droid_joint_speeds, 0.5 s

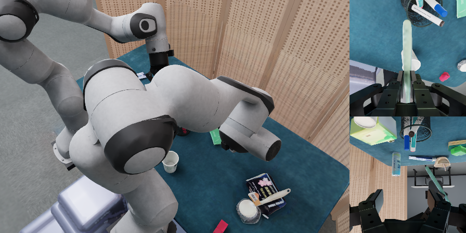R joints -3 -15 -13 -156 69 108 -3, 389 -142 271, 17 90 -40, -98 19 0, 60. L joints -8 -22 -4 -148 -36 111 -77, 324 58 276, -27 -48 -83, 64 -74 22, 9. Camera -122 -538 1010, 41 48 -77, 76 -65 0

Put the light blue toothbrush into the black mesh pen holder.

[0.00, -0.01, 0.00, 0.00, 0.00, 0.00, 0.00, 0.30, -0.05, 0.04, -0.04, 0.01, -0.14, 0.00, -0.14, 1.00]
